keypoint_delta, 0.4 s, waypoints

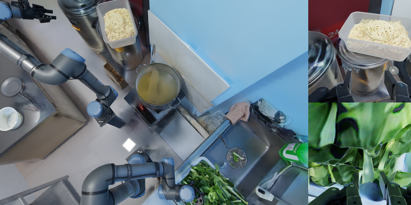R 239 1205 -313, 23 96 -19, -53 -4 -85, 31. L -662 853 814, 69 58 43, 53 0 -85, 50. Camera 1510, 0 97 25, 100 0 0

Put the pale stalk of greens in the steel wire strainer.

R506522497500501502494500496 L500500500502500496497500504
